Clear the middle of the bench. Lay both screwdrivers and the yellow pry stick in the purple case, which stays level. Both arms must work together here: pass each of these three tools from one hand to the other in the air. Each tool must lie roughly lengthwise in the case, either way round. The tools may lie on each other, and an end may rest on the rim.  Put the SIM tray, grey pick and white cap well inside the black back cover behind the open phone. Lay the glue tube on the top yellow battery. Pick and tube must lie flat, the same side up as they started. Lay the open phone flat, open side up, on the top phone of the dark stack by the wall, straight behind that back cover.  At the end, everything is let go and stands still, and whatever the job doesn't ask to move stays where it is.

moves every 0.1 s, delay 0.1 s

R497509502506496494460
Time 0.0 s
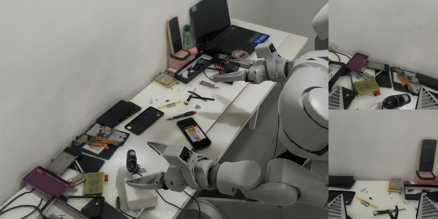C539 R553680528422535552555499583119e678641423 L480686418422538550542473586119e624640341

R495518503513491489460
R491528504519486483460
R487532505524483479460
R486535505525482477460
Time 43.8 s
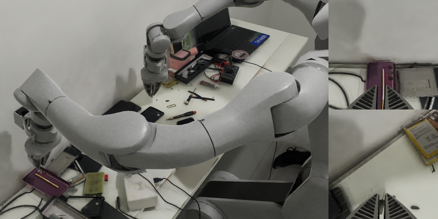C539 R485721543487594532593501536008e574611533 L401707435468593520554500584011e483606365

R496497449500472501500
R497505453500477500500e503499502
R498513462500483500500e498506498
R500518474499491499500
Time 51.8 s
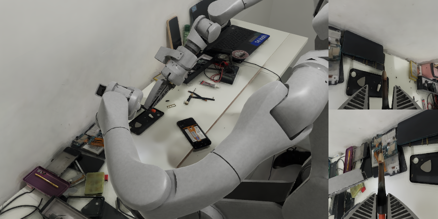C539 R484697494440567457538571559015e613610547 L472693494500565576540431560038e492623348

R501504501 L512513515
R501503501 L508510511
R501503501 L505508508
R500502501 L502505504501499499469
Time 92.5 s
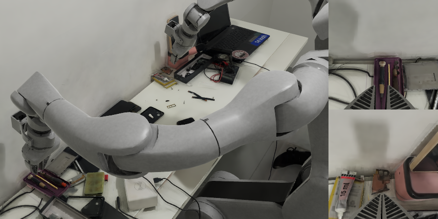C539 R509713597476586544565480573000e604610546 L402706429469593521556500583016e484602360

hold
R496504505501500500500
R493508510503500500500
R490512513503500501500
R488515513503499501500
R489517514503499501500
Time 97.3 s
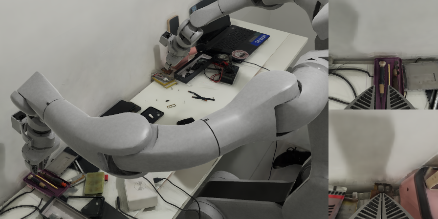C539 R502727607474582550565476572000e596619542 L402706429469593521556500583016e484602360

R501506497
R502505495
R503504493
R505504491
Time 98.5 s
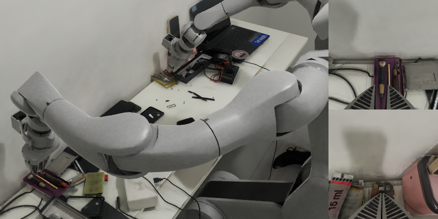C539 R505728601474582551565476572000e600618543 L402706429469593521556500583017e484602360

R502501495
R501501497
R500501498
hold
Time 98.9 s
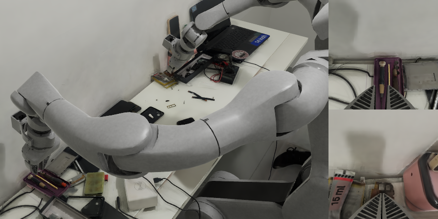C539 R505728600474582550565476572000e600618544 L402706429469593521556500583017e484602360

hold
hold
hold
R500500500
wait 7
R500495500 L512495508501502501540
R500491500 L524490516502504502540
R500491501 L518494512501503502540
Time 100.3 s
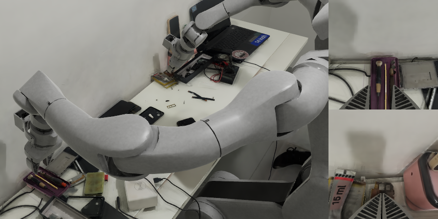C539 R505727600474583550565477573000e601617544 L406704433468592523559500581052e485602358

R500488501 L518495510501503502540
R500483500 L525492516502503502538
R500479500 L530490518502504502521
R499485501 L518494511501503501507
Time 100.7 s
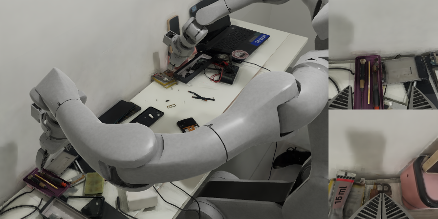C539 R506722599474583550565477573000e602615545 L416701439467591526562500578098e487602353

R498490501 L519494511501503501500
R499493500 L525492516502503502500
R499492500 L530491519502504502500
R499494500 L519495511501503502500
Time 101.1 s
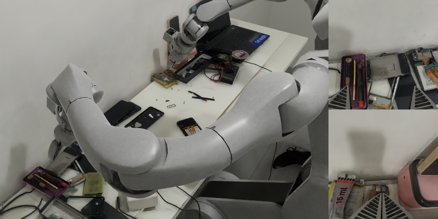C539 R506719599474583550565477572000e603613545 L425698445466589530566500575098e488602349

R499492500 L520495512502503502500
R500490499 L527494515502504502500
R501489498 L533493517502504501500
R500492499 L521496511
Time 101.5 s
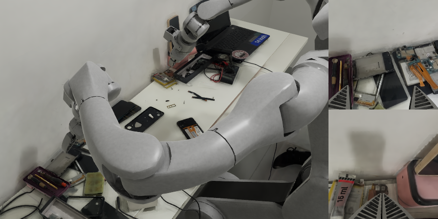C539 R507717598474583550565477572000e604611545 L435695450466588533570500571098e489602347

R500490498e501489501 L521497511502503501500
R501488496501498500500e503486502 L528497514502504502500
R497482496 L533497516502504502500
R497486499 L522498510
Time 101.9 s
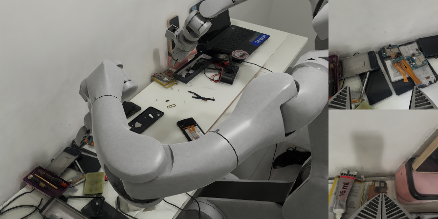C539 R508714596474583549563477574000e606608546 L445693456465586537573500568098e490602346

R501489497500498499500 L523499510501503501500
R503490493500496498500 L529499512502504501500
R502489491500494498500 L536500515502504501500
R501492495501496499500 L523501509
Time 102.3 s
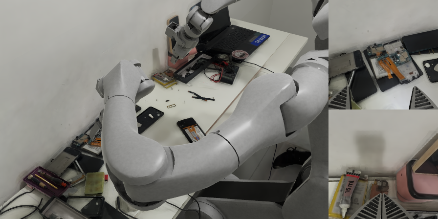C539 R509711593473584547559476577000e607606546 L455692460465585540576500565098e490603345

R501493494501495498500 L525502509501503500500
R501494491500493497500 L531503511502504501500
R501492488500492497500 L537504513502504501500
R500494493500495498500 L525504508e497499504
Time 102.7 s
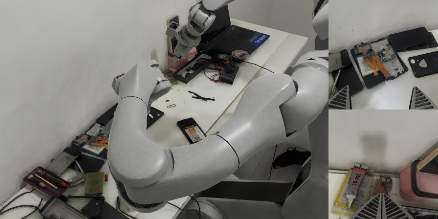C539 R510709589472585545552474581000e609603546 L466693464466583544579500561098e490604346

R500495492500494498500e499490500 L525504508501503500500e497499505
R500496490500492497500e499489500 L525497513503503502500
R496492489501491497500 L531501512502503502500
R497494489501491497500 L534506510501504501500
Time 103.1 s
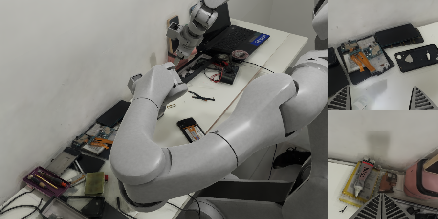C539 R510708585472587541543473586000e609600547 L478697467468583545581500558098e489604348

R499496488500491497500 L529500514503504502500
R500496488500491497500 L528499514503503502500
R500496488500491497500 L529498514503503502500e489474526
R500496488500491496500 L523489519505503504500
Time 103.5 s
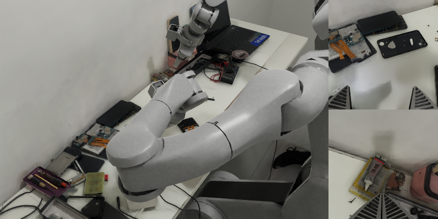C539 R511708580471588537531472591000e609598546 L492702469470583547584499554098e486601356

R500496489500491496500 L524490519505504504500
R499495488500491497500 L527494517504504503500
R500496488500491497500 L529496516503504502500
R500496487500491496500 L530496518503504503500
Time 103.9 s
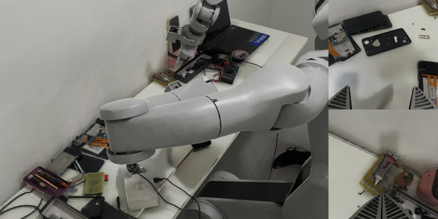C539 R511707574471590532518472594000e609596546 L504703473471581551586499551098e483590373

R500496487500490496500 L533499517503505503500e511460584
R499496493501493498500 L520496514503504503500
R499497493501494498500 L523500512502504501500
R500497489500492497500 L530507509501503501500e528483570
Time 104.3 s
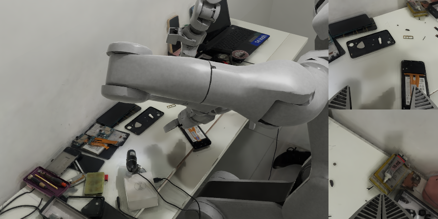C539 R512707570472592529507472596000e608594546 L514703478471579555588500547098e487580397

R499497492500494498500 L523505506e528482561
R499496493501494498500 L524503509501504502500
R500497490501492497500 L529507510502504501500
R500497492500494498500 L522506506501503501500
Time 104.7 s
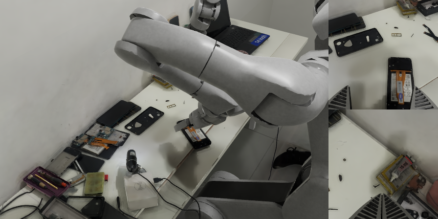C539 R512706565473593525497473596000e607592546 L524706481472577557590500544098e496577417

R499497494500495498500 L513511509
R499497494501494498500 L508515513500501500500e520507525
R499497493501494498500 L509516512501502500500e522508525
R499498494500495498500 L508513511
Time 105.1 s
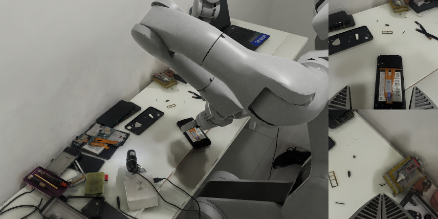C539 R512706562474594523490474596000e606591545 L528710485473577558591500542098e505579429

R499498496500496499500 L507511509
R499497499501497499500 L504509507e516502514
R499498499501497499500 L501508505e519497514
R499498499501497500500 L499504507
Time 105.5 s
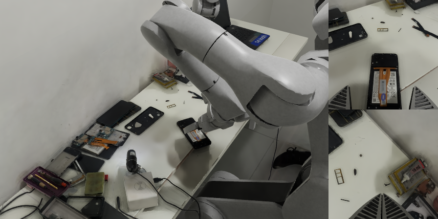C539 R513705560475595521485475596000e606590545 L530714487474577558591500541098e510581435

R499498499 L498503506
R498498499501498500500 L498504504e511498507
R498498500 L499506503e514498509
R498498500501498499500 L499503506
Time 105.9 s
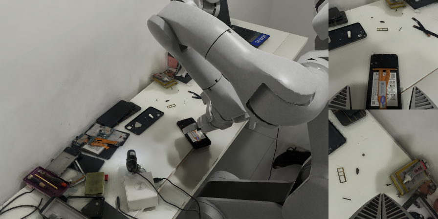C539 R513705559475595520483475595000e605590545 L529716489474577558591500541098e514580437

R498498500 L498502504
R498498502 L499501502
R498498503
R498498503
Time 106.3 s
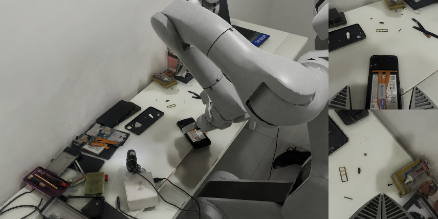C539 R513705559476595520481475595000e605589545 L529716490473577558591501541098e515580438

R498498503
R498498502
R498499501
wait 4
L497510509500501500490
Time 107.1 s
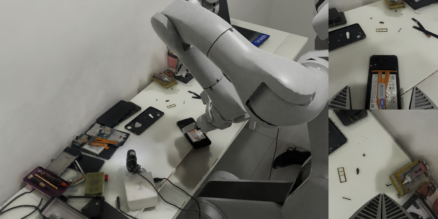C539 R512705559475595521481474595000e604589545 L529717490473577558591500541098e515581439

L495520518500502500490
L495523516499502500494
L496521513
L496515508
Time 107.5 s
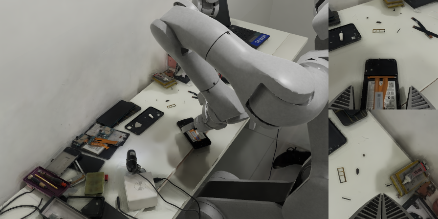C539 R512705559475595521481474595000e604589545 L527724497475576559592500539088e515585439

L497511504
L498508502
L499506501
L500504499
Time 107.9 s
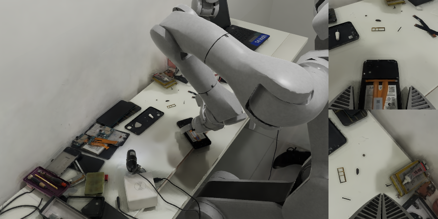C539 R512705559475595521481474595000e604589545 L526726499475576559592500539088e515587440

L500503498
L499502498
L499501498
L499501498
hold
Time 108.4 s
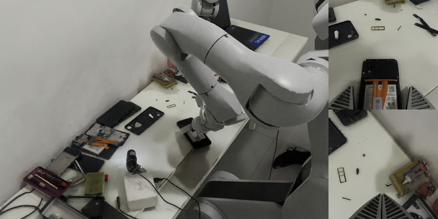C539 R512705559475595521481474595000e604589545 L526727499475577559592500539088e515588440

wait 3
L500501500
L500502500
hold
L501502500
L501502500
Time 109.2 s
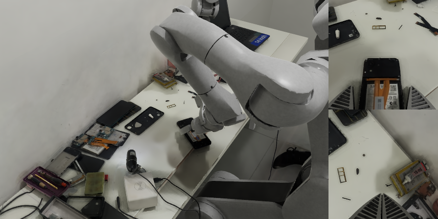C539 R512705559475595521481474595000e604589545 L526727499475577559592500539088e515588440

L501502501
L502502501
L502502501
L502501502
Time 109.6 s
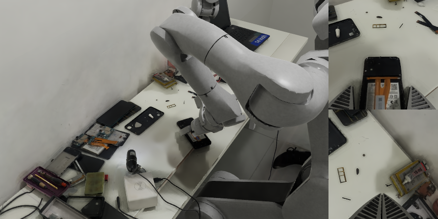C539 R512705559475595521481474595000e604589545 L526728498475577558592501539088e515589440

L502501502
L502501502
L502501502
L501501502
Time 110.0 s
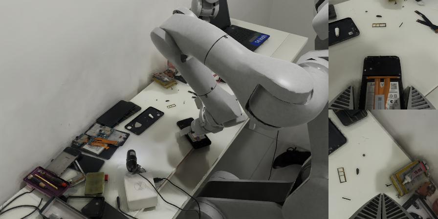C539 R512705559475595521481474595000e604589545 L526729499475577559592501539088e515589440

hold
L500500500
hold
L500499499
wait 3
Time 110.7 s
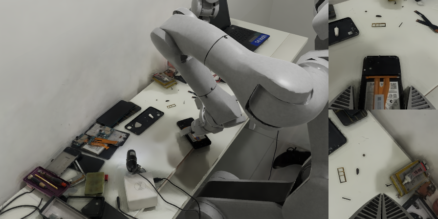C539 R512705559475595521481474595000e604589545 L526729498475577559592500539088e515589440

hold
L500498501
L500497502
L500498501
hold
L500501499500500500490
L500501499500500500490
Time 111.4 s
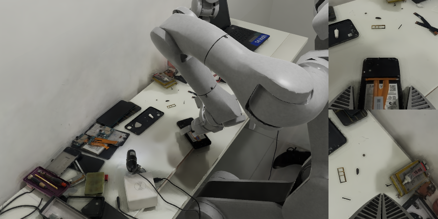C539 R512705559475595521481474595000e604589545 L526728499475577559592500539083e515589440

L500500500500500500486
L501500500500500500492
hold
hold
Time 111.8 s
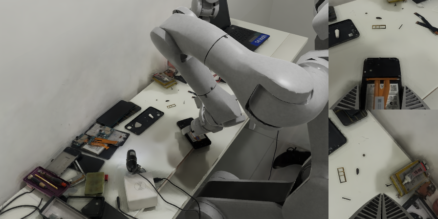C539 R512705559475595521481474595000e604589545 L526728499475577559592500539068e515589440

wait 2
L500500500500500500492
L500500500500500500491
L500499500500500500494
L500497500500500500494
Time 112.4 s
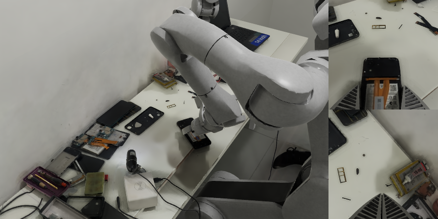C539 R512705559475595521481474595000e604589545 L526728499475577559592500539066e515589440

L500493500501500502494
L498489500502500505504
L499485501503500507500
L499484501503500508500
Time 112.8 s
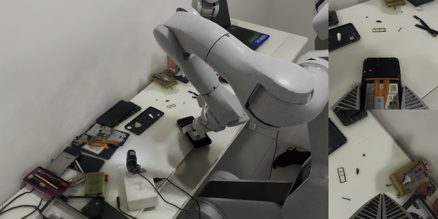C539 R512705559475595521481474595000e604589545 L526724499470574560592504540066e518588442

L500484502503501507500
L499485502503501506500e517497507
L498487501502500505500
L499490501501500505500
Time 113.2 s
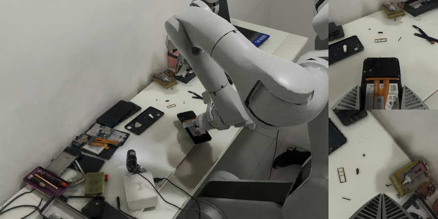C539 R512705559475595521481474595000e604589545 L526719499464569563591511540066e525588445

L500494501501500503500
L500497502
L499498501
L498499501
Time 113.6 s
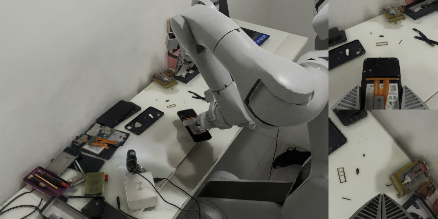C539 R512705559475595521481474595000e604589545 L526718499463568563591513540066e527587446

L498499501
L498499501
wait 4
L495499502500502500500
L490499504500503500500
L481499506500505500500
L477499508500507500500
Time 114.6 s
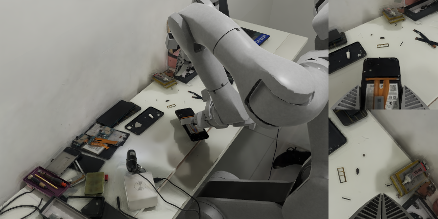C539 R512705559475595521481474595000e604589545 L522717500466568565593512535066e523585444

L467498511500508500500
L462498514500510500500e464487476
L456496515500510501500e460488471
L452497514500510501500
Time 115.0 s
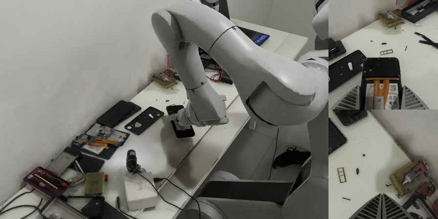C539 R512705559475595521481474595000e604589545 L509717505476568569597512522066e514581437

L452497515500511500500
L453497516500511500500
L453496516501511501500e471501471
L454497516501511501500e469506469
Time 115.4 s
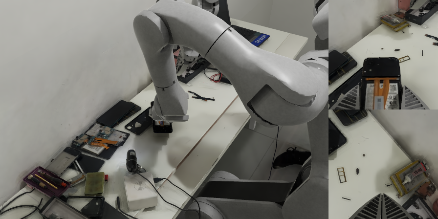C539 R512705559475595521481474595000e604589545 L493715512489567573599513504066e504579428

L452501511500509500500
L458501511499509500500
L464501510499508500500e483515482
L467501509500508500500e481518480
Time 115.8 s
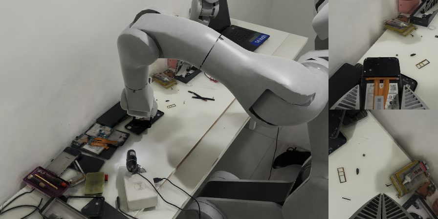C539 R512705559475595521481474595000e604589545 L477714518500567574599513489066e496583421

L466504503499505500500
L471505504499505500500
L480502507500505500500e492519494
L482503506500505500500e492520493
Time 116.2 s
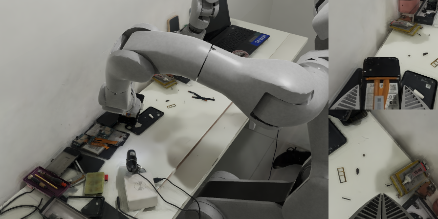C539 R512705559475595521481474595000e604589545 L466713521506567574597514480066e492589417

L483506500499503499500
L486505500
L492503502499502499500
L496503503
